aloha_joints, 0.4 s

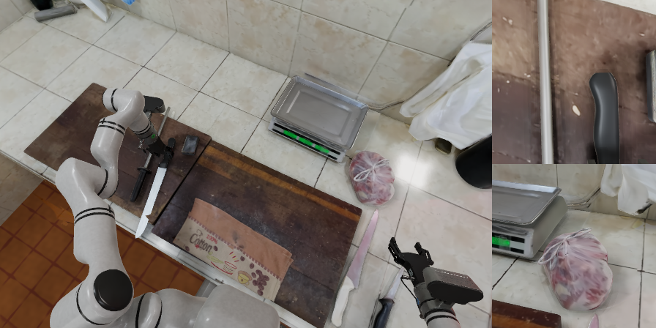R joints 8 112 -50 -114 -129 -85 152, 435 -318 175, 79 22 -57, 28 -96 2, 62. L joints -43 -68 90 35 121 92 -176, 374 494 83, 6 1 -100, 28 -96 1, 43. Camera 130 24 927, 38 20 -90, 47 -88 0
[-0.752, -1.193, 1.565, 0.611, 2.111, 1.609, -3.066, 0.69, 0.140, 1.950, -0.881, -1.991, -2.254, -1.483, 2.653, 1.00]

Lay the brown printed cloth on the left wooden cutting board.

[-0.549, -1.181, 1.514, 1.137, 2.041, 1.786, -3.289, 0.69, 0.140, 1.950, -0.881, -1.991, -2.254, -1.483, 2.653, 1.00]
